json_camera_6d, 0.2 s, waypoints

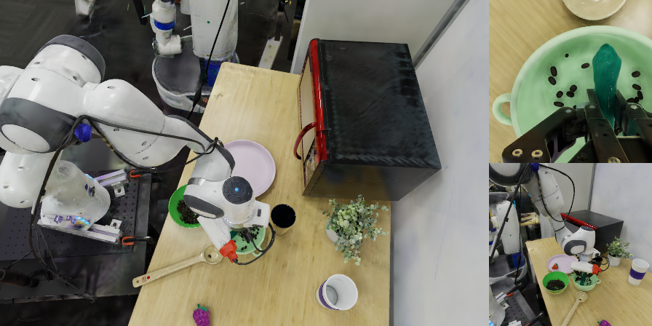R -20 220 1028, -1 47 89, -59 -72 37, 20. Camera 1056, 1 -46 -89
{"arm": {"position": [-0.020, 0.220, 1.028], "rotation": [-0.810, 0.514, -0.282, -0.586, -0.721, 0.370], "gripper": 0.020}}

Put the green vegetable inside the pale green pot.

{"arm": {"position": [-0.015, 0.225, 1.037], "rotation": [-0.811, 0.518, -0.274, -0.586, -0.721, 0.370], "gripper": 0.000}}
